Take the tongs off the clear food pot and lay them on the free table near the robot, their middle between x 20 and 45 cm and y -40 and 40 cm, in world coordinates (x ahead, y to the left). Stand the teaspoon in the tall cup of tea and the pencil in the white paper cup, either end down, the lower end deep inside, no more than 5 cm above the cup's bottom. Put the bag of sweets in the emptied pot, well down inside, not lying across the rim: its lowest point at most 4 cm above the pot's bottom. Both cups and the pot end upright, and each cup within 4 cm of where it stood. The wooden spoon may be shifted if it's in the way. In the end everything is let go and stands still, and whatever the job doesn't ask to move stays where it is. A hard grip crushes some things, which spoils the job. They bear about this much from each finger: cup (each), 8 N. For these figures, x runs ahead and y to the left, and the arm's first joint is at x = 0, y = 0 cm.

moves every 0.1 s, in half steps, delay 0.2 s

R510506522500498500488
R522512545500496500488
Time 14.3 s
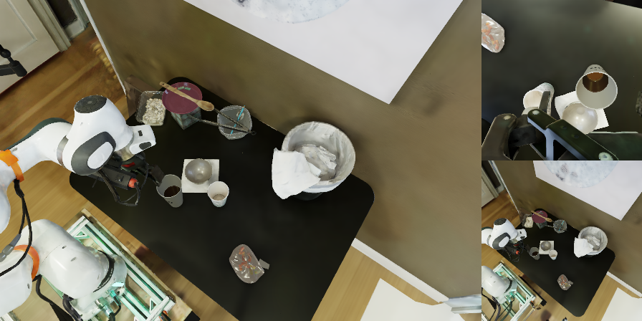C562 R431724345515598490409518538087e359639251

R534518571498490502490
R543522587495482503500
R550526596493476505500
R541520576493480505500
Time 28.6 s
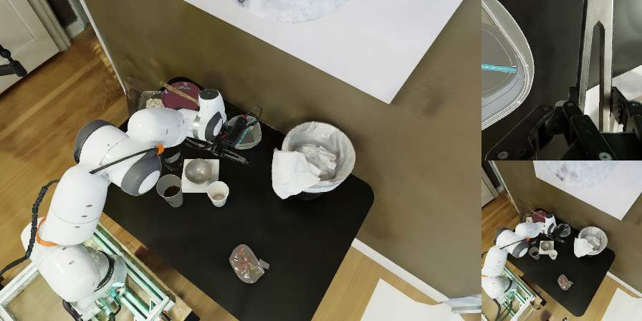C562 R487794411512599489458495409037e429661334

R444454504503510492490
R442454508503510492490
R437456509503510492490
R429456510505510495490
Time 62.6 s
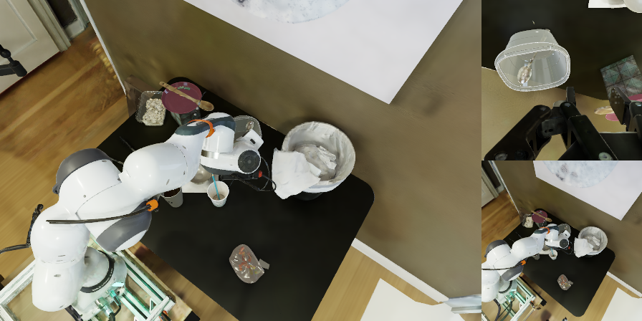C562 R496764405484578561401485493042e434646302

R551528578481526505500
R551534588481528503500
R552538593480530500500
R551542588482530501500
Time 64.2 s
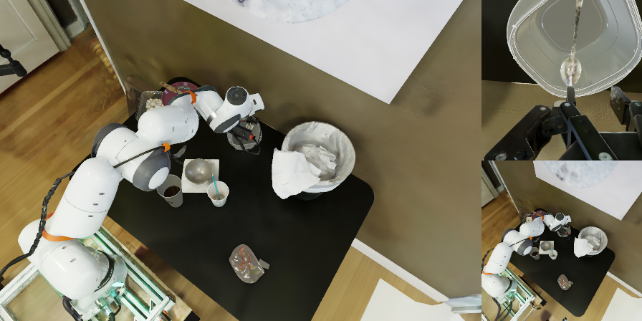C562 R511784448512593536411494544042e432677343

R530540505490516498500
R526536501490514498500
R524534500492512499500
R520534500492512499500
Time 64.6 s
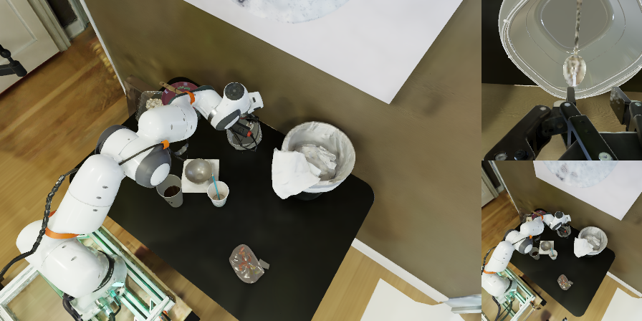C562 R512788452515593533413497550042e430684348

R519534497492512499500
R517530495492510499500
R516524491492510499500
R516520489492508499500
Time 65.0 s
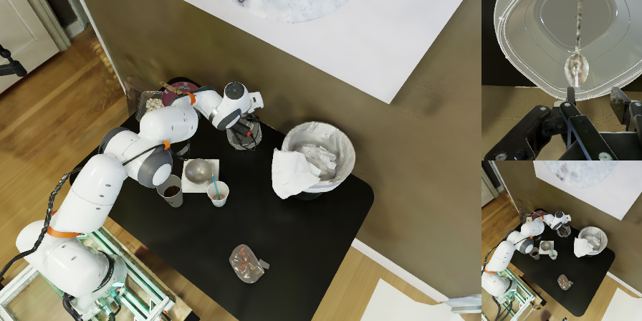C562 R513790453516593532414497552042e431688349

R515518486492508499500
R513516484492508499500
R513516484492508501500
R511514486494508501500
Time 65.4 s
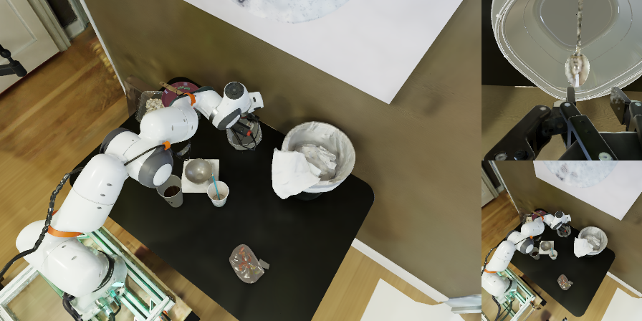C562 R514791454517593532415498552042e431690350

R507510493496506499500
R505506497
hold
hold
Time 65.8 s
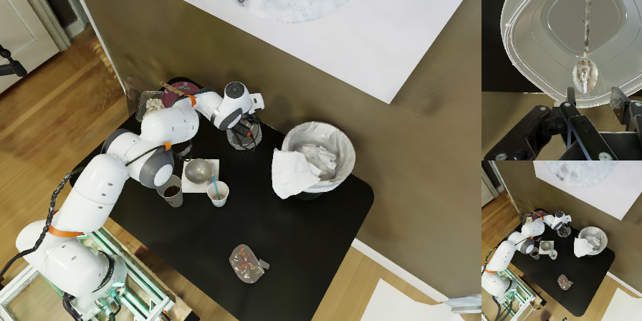C562 R515793452518594528416500555042e431692350

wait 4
R498520500500496502500
R498542500500492502500
R501560504500492500500
R506566511502492500500
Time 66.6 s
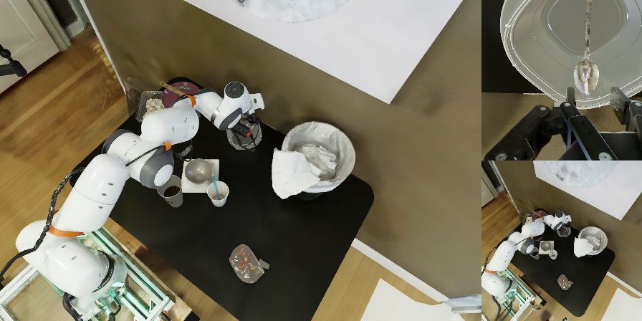C562 R515794452519594527417500555042e431693350

R509560516504492501500
R513544519504492499500
R515532519504492499500
R513524517504492499500
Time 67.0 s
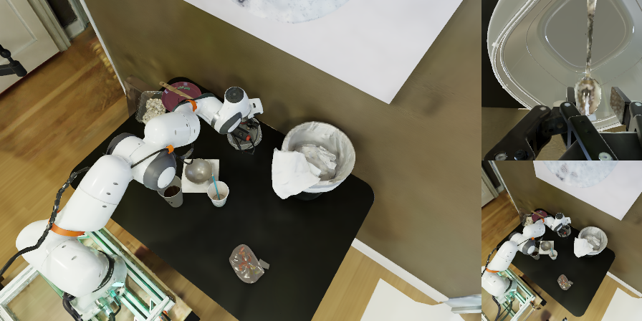C562 R515802452518595526416501555042e432699351

R514520515504494501500
R512520512504494501500
R510516510504494501500
R510516510504494501500
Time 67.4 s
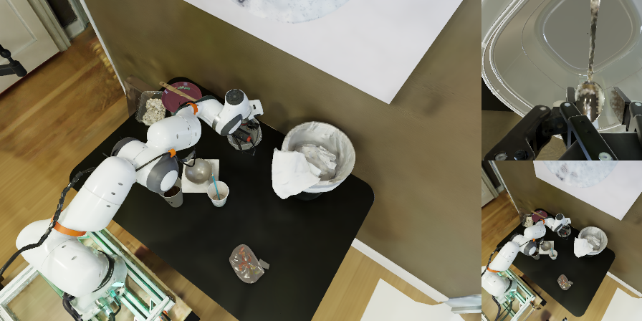C562 R515806454518595526416501554042e432705351

R509516508504496503500
R509516508504496503500
R509512506
R509508506
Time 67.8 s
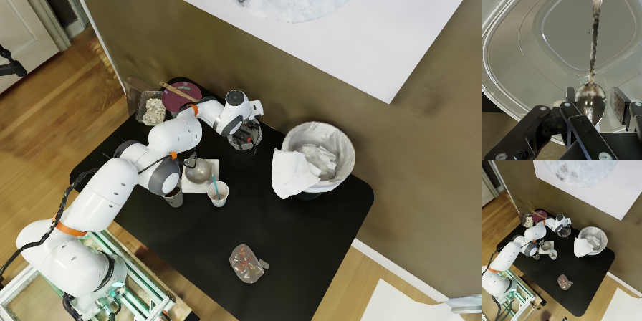C562 R516808455518595527415501553042e433709351

R508504503
R506502503
R504502501
R504502501
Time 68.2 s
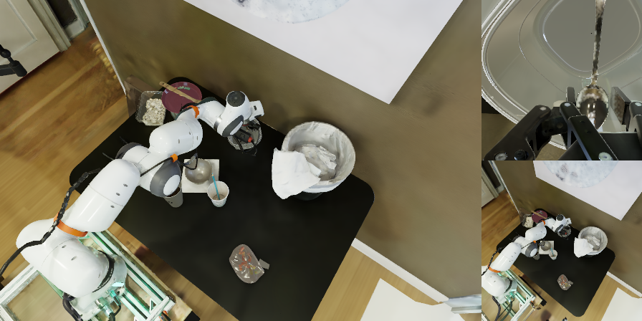C562 R517809455518595527415501553042e433712351

hold
hold
hold
hold
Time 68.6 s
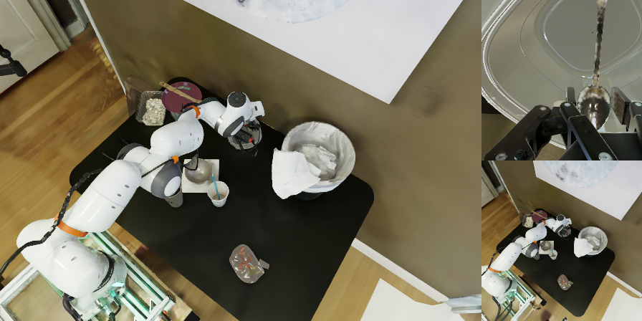C562 R517810455518594528415500553042e433712350

hold
hold
hold
hold
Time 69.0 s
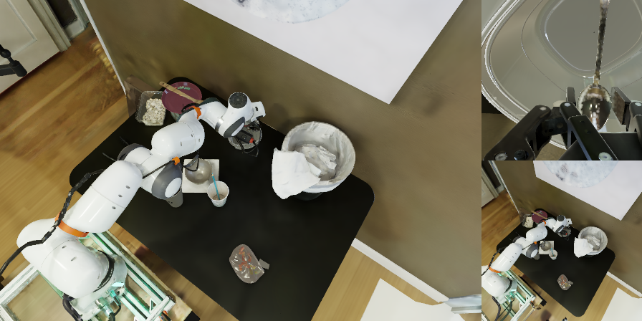C562 R517810455517594529415500552042e434713350

hold
R498500500500500500460
R498500500500500500460
R498500500500500500461
R498500500500500500464
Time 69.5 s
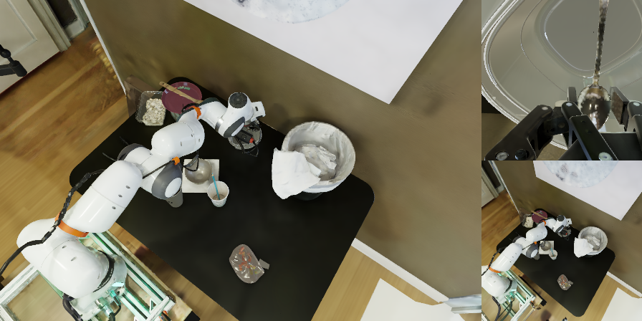C562 R517810455517594529415499552037e434713350

R498500500500500500465
R498500500500500500465
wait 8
R498474498
R499450496
R497416493
R497392491
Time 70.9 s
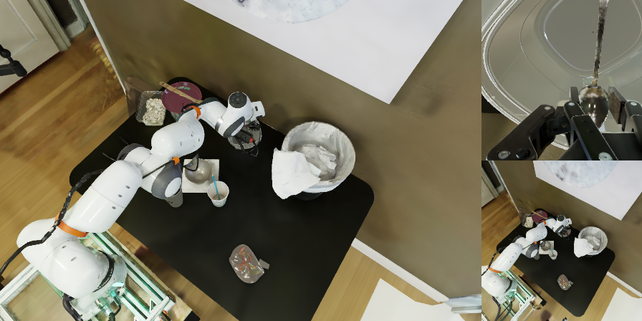C562 R517809455517594529414500552035e434711350

R494376487
R493374482
R480380474496502501490
R470388466491504503490
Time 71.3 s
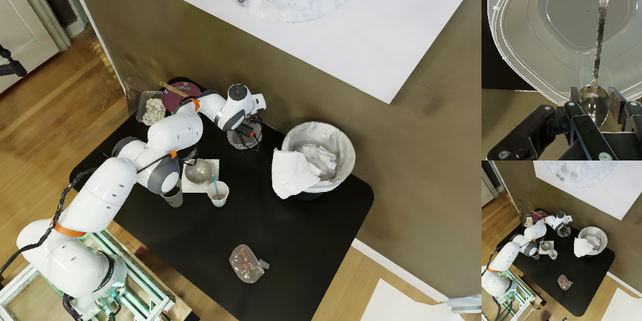C562 R518796457518594530414500552035e433701350

R439390453486516501490
R417388440482528499490
R397392429478542496490
R386394421477550494490
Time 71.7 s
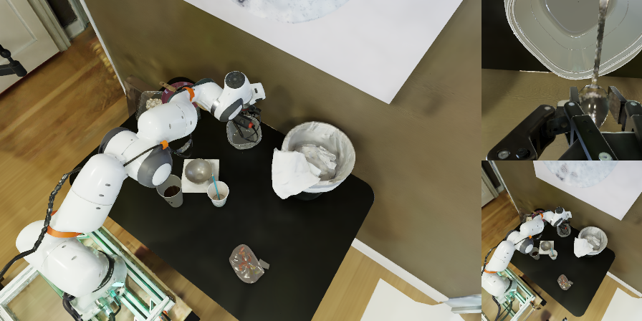C562 R514780456519594529415501553035e429686349

R380400409477554494490
R381406403479558492490
R395420408481554491490
R408430414486548489490
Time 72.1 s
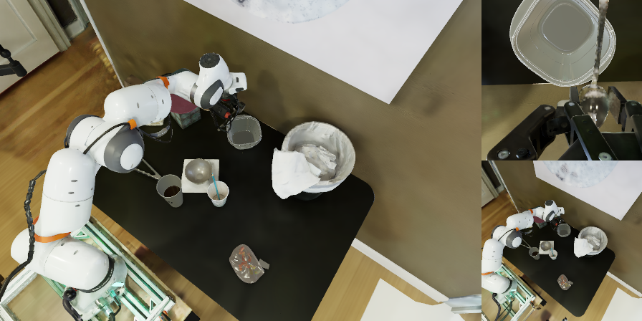C562 R499765449527595514428510569035e414668349

R418440422488544488490
R445456443494532491490
R447458446494530489490
R444456447494530487490
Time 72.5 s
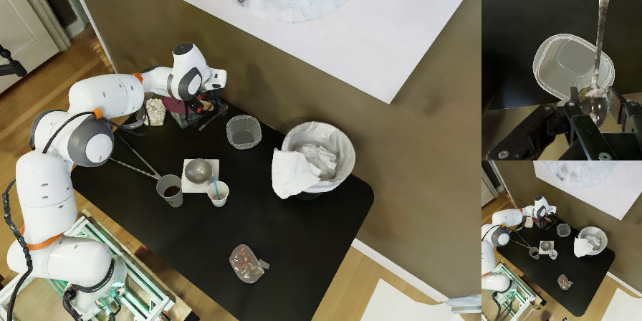C562 R485756438533594500445519581035e401656345

R437450442493534482490
R449456458496528487490
R442454459499528486490
R443452453499530482490
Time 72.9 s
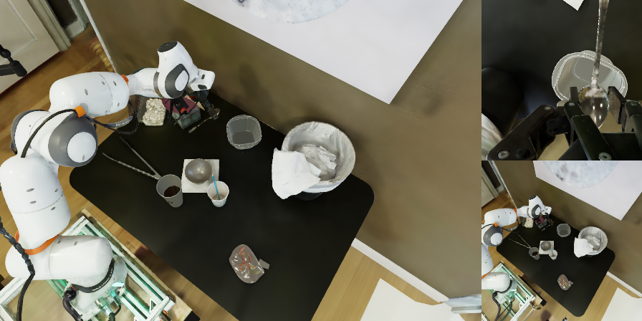C562 R477753431537592491457526586035e394651341

R437450444498532477490
R427450440498534475490
R421450441501534474490
R425450442503532474490e474458440
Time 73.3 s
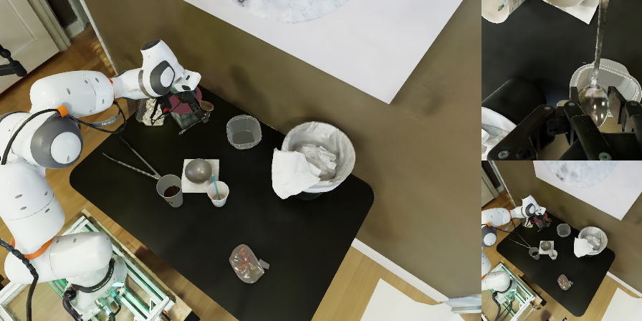C562 R468749424543589483470531590035e387646337

R429452441505532472490e480458440
R432454439505532470490
R437456442507530471490
R437458442510530467490
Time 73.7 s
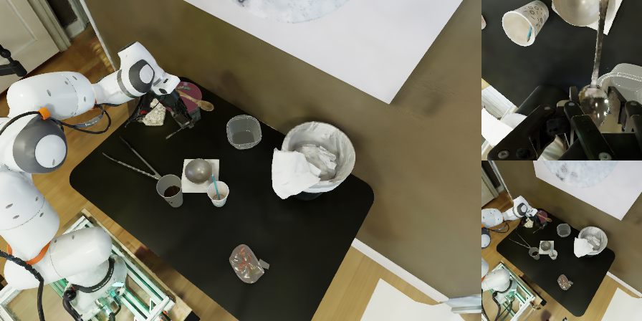C562 R456746415550583474487536592035e382642330

R437460442510530465490
R444462447512526468490
R444466447515526464490
R445466445515526462490
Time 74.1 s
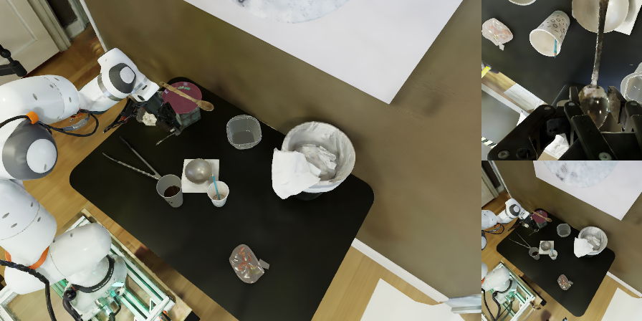C562 R446743405557575467505537593035e379638324

R453466455514522466490
R452468453517522462490
R450470452518522458490
R460472462519520465490
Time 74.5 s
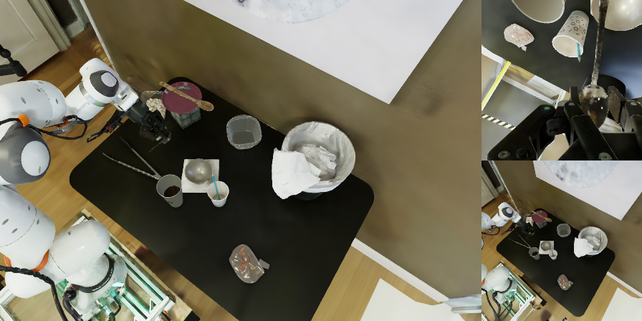C562 R436743395565566462520533592035e377636319

R456474462519520461490
R456476462520520457490
R466474474519516463490
R465478478519514465490
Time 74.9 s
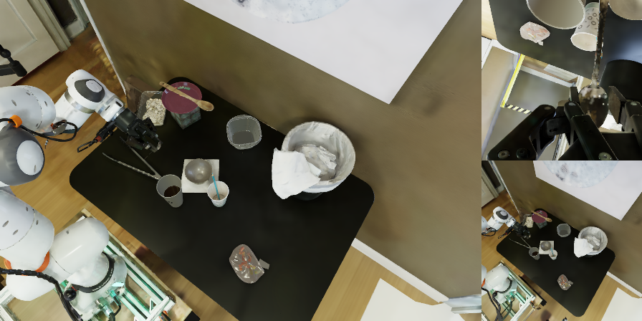C562 R429743386571557458533525591035e374635317

R471478483519512465490
R474478485518512467490
R481480493515510470490e489504506
R484480499515508474490
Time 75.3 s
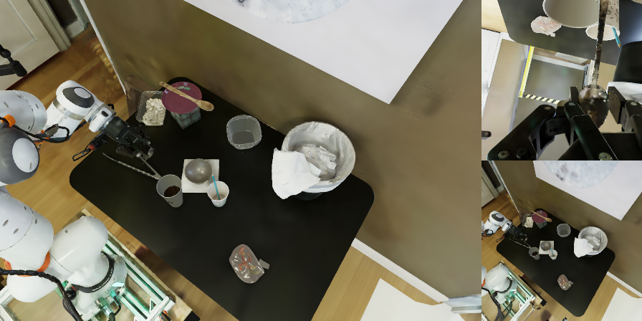C562 R423743379576548456542516589035e372635316

R487482506514506478490
R492482509513504482490
R494482511511504484490
R494482511511504484490
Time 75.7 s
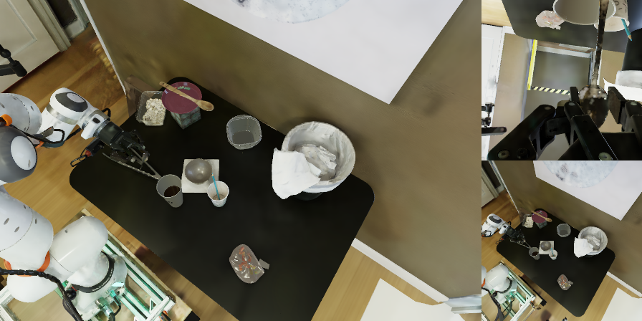C562 R419743375578542455546509588035e370635316

R492482511511504484490
R492482511511504486490
R493482515510504488490
R494482519510502490490
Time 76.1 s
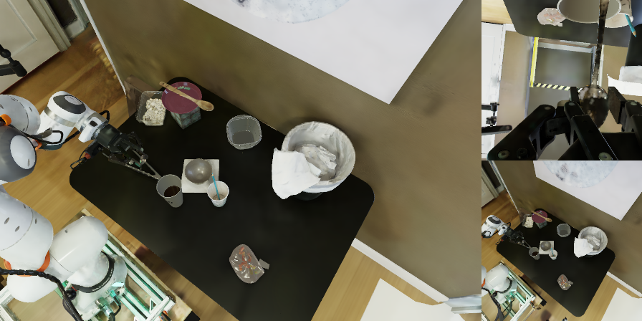C562 R418744373579540454547507588035e370636316

R496482522510502490490
R496482522510502490490
R496482522510502492490
R498480524510502492490
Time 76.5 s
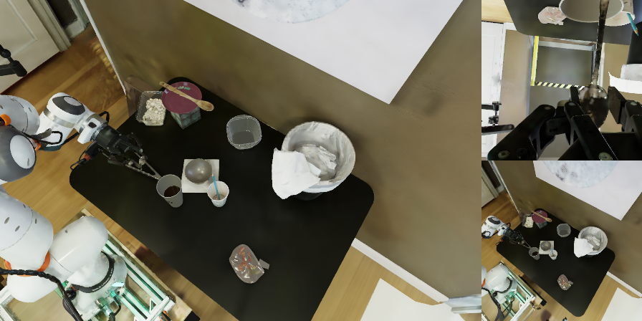C562 R418744372580539454548506588035e370636316

R498482524507500493490
R498484522505500495490
R499490514
R501496508
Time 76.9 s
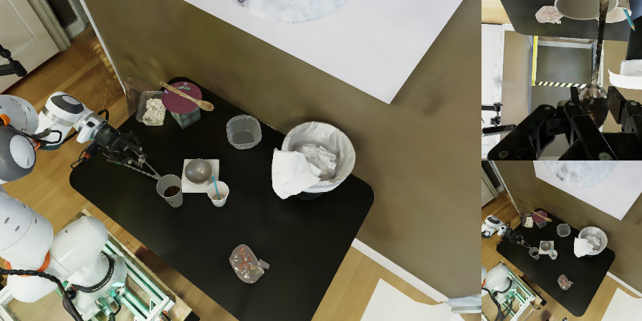C562 R418743373580539455548502587035e370636316

hold
hold
hold
hold
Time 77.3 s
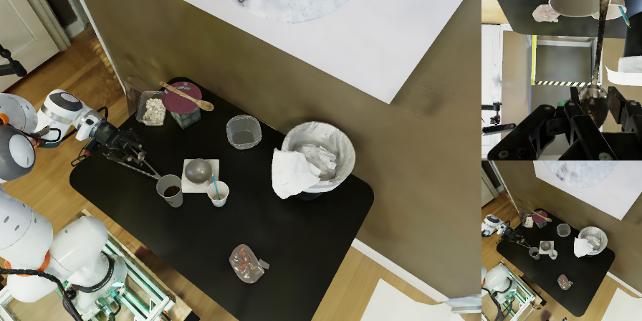C562 R417741375581538455548500587035e369636317

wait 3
R519500487
R537502476
R560504462
R574508448
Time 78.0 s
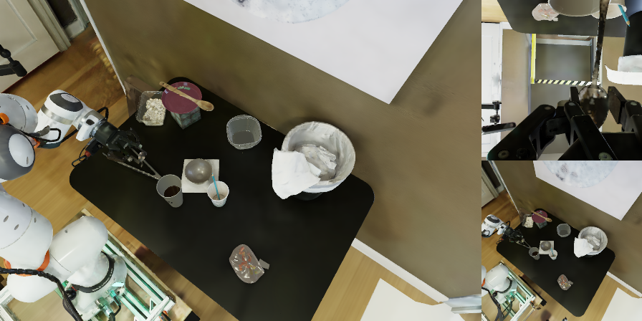C562 R418741376581537455548500588035e369636317

R580512441503502505490
R578516439504500509490
R576520438506500509490
R574520438506498511490
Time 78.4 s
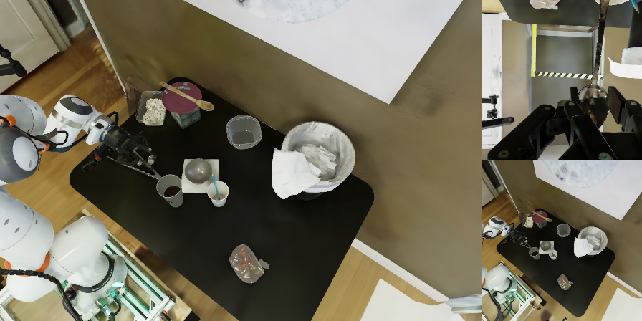C562 R428740371582533454549500587035e372635316

R565532443506498511490
R559544445506498511490
R538566460506498511490
R521584471506498509490
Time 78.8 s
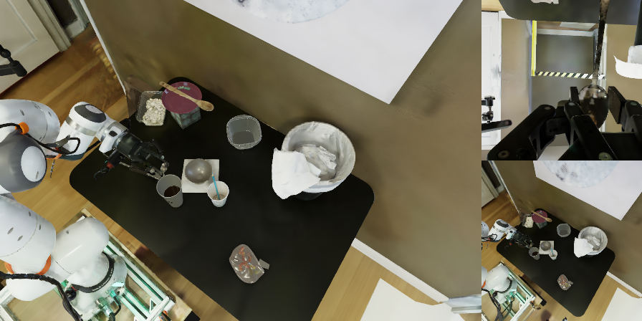C562 R440742364582533453549500587035e378633313

R507594483505498507490
R504600491
R503604492
R501602492
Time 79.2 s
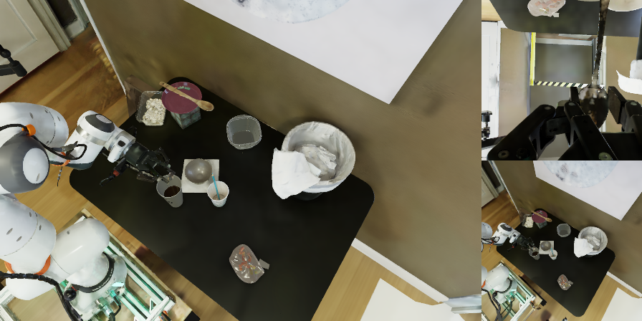C562 R443751360581537455548500588035e378634314

R500580490
R497572491
R497564495502506502490
R498560500503506505490
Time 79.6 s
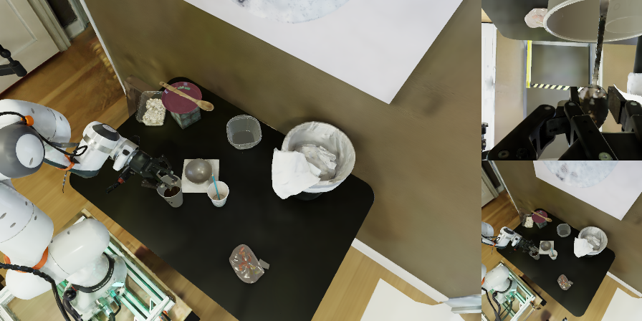C562 R444763359582536457546500589035e372639323

R498552500503506505490
R498546500504506503490
R498542498504506503490e473528528
R496540497503506505490e471526525
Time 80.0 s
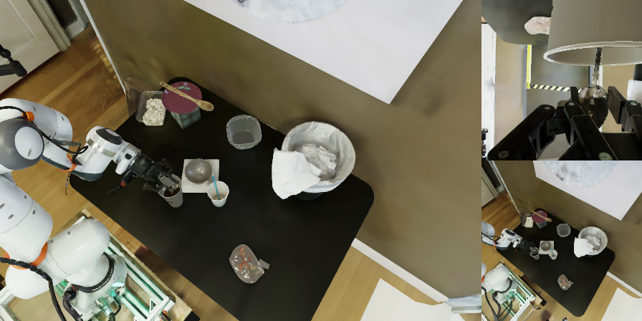C562 R444769359583536457546501589035e368643329

R496534497503504505490
R498528498
R498526498
R498528498e469524515
